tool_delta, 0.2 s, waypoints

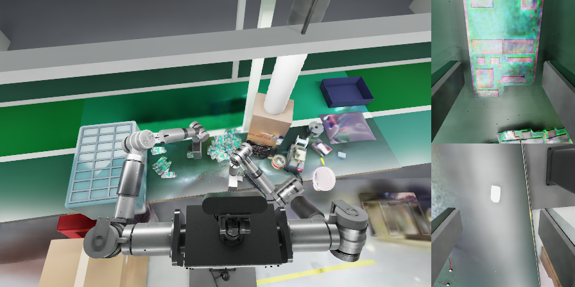R 88 1238 439, -1 100 -1, -7 -1 -100, 46. L -108 1271 647, 1 100 0, -3 1 100, 47. Camera 1295, 0 87 49, 100 0 0

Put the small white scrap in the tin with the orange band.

R500500500500500500499 L500500493500500500506
